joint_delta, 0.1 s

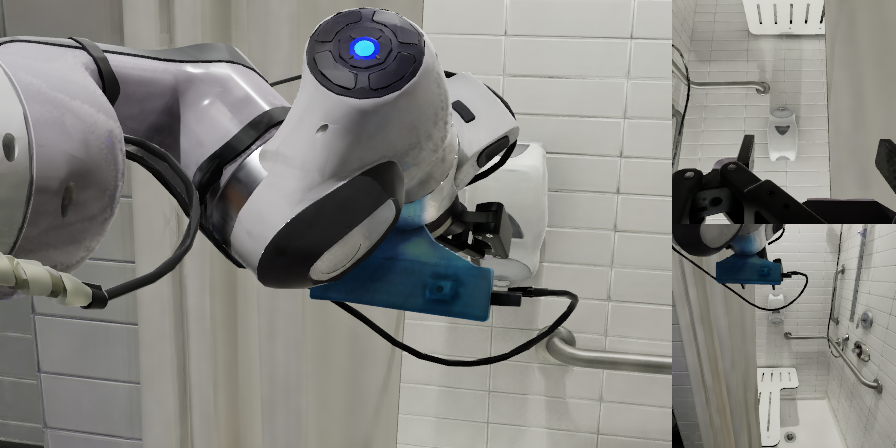R joints 12 -40 -35 -143 7 153 -37, 493 -192 932, 76 12 -64, -13 99 3, 88. Camera -304 -439 1223, 88 37 -30, 39 -92 0

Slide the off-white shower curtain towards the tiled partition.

R671479338560569600349500
